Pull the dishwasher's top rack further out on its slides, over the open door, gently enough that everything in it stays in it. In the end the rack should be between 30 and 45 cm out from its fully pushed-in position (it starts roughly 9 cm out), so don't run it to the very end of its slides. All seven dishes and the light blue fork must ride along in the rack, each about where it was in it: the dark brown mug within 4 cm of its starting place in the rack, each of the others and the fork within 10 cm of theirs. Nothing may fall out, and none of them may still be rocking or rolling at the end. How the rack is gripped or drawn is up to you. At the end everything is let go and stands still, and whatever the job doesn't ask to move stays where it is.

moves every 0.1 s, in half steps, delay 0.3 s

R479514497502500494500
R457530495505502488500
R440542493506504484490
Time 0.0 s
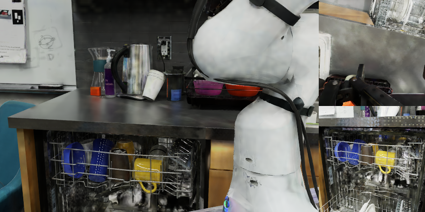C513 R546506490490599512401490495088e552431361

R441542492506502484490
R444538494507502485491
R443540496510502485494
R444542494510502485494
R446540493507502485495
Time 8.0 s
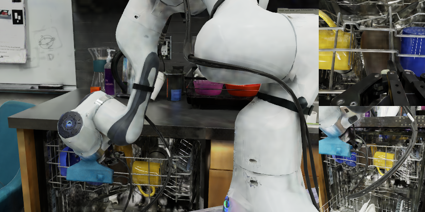C513 R453615508513564576401500516005e510476447

R486500424
R486500424
R487498423
R486498422
R486498422e487504494
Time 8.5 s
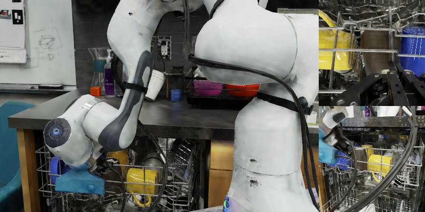C513 R450615491513564576401500516005e507474445

R487498426e490506497
R488498429
R488498429
R488498429
R488498429
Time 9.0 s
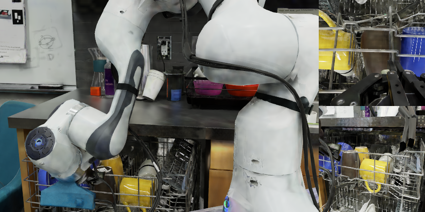C513 R447615473512565575401500516005e503474442

R491498458e496514505
R495498466e501518511
R495498472
R493498468
R493498462
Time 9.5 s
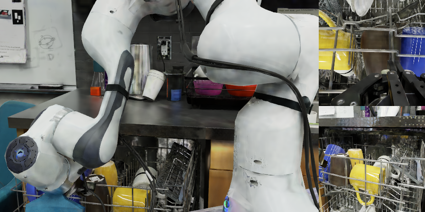C513 R444615459513564575401500516005e498476440

R493498465
R495498475e502518513
R496498480e508522518
R498498487
R498498487
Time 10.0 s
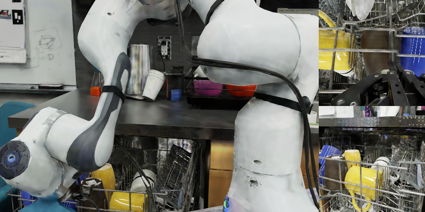C513 R443615453513564575401500516005e498478440

R497498485
R497498479e502518510
R496498480e505522515
R498498490
hold
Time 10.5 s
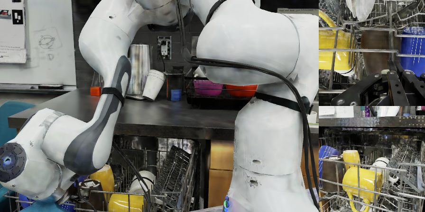C513 R443615450513564575401500516005e499481442

hold
hold
R500498500500500500540
R498496499500500500540
R495474472500500500540
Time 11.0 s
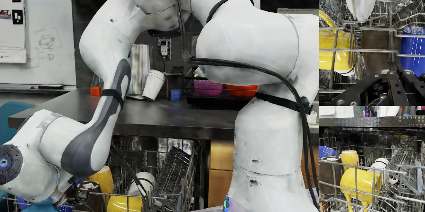C513 R443615449513564575401500516005e499483444

R492454445500500500540e501490496
R495424429501500498540e502474489
R496414434501502498540
R500448466500502500540
R502482489501500498539
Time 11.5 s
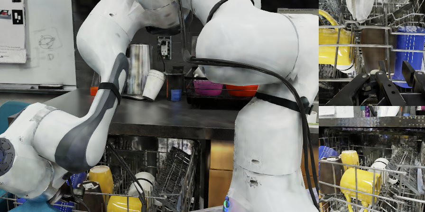C513 R440604438512564576401500516045e499480442

R506510502500500497531
R501508498500500500522
R498498499500500500514
R501498498500500500505
hold
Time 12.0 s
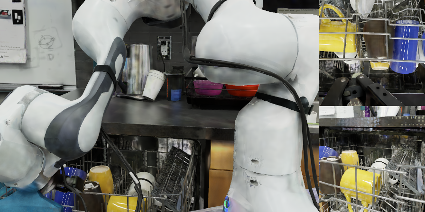C513 R440600436513564576401500516082e500477441

hold
hold
hold
hold
hold
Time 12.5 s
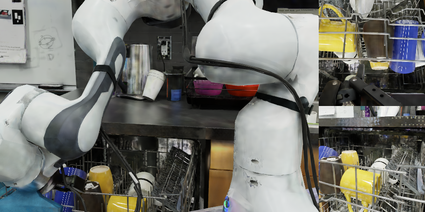C513 R440600436512564576401501516088e500477441

hold
hold
hold
hold
hold
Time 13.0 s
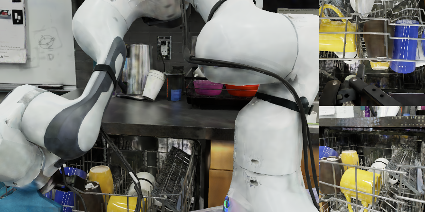C513 R440600436513564576401500516088e500476441

hold
hold
hold
hold
hold
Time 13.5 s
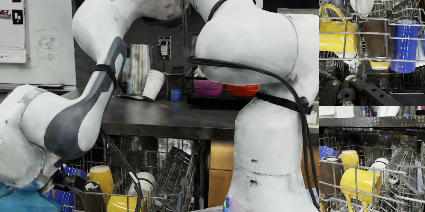C513 R440600436513564576401500516088e500476441

done
